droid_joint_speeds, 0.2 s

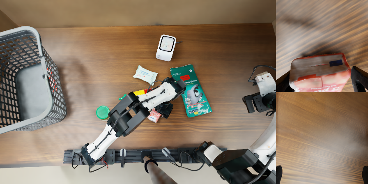R joints -49 76 72 -61 -15 -67, 235 -453 234, 47 -14 -87, 30 -90 31, 103. L joints -53 135 101 -73 5 -21, 211 -61 18, -23 17 -96, -54 -84 -1, 67. Camera 37 37 912, 31 0 -95, -1 -100 0

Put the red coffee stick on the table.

[0.00, 0.00, 0.00, 0.00, 0.00, 0.00, 0.00, -0.01, -0.01, 0.06, -0.07, -0.02, -0.02, 0.33]
